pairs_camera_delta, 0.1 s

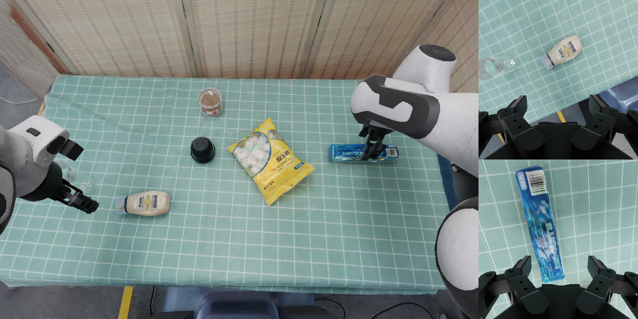R 366 -40 822, -6 51 86, -19 84 -51, 78. L -337 77 577, 1 38 92, 89 42 -19, 85. Camera 858, -1 -38 -92

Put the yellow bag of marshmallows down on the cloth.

R: position x=-45 y=-5 z=+8 rotation rx=-9.1 ry=-1.2 rz=+16.2 grip=+1 | L: position x=+0 y=+0 z=+0 grip=+1
